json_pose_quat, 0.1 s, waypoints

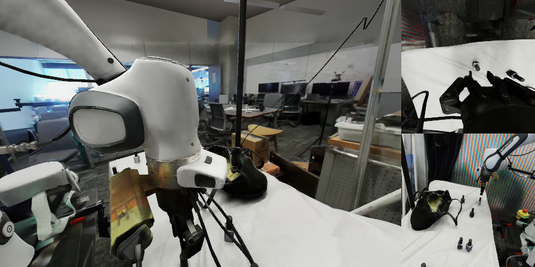R 393 -265 128, 0 0 -100, 4 100 0, 48. Camera 319 -472 435, 51 81 -30, 84 -54 -4
{"arm": {"position": [0.393, -0.265, 0.128], "rotation": [0.001, -0.020, -1.000, -0.002], "gripper": 0.048}}

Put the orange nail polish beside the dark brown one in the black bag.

{"arm": {"position": [0.394, -0.260, 0.071], "rotation": [0.003, -0.020, -1.000, -0.002]}}
